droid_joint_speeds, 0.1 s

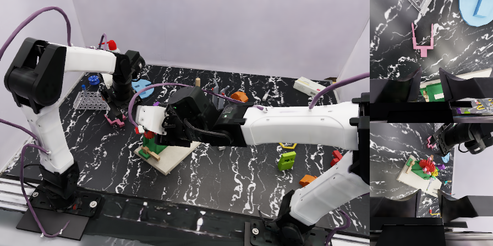R joints 74 73 50 -11 18 -44, 176 29 190, 52 67 -53, 71 1 71, 47. L joints -16 98 66 -46 -21 -64, 330 234 68, 33 28 -90, 75 -65 7, 49. Camera -351 -97 716, 71 13 -69, 18 -98 0

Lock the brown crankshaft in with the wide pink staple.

[0.00, 0.00, 0.00, 0.00, 0.00, 0.00, 0.47, 0.10, -0.05, -0.21, 0.13, 0.01, 0.10, 0.45]
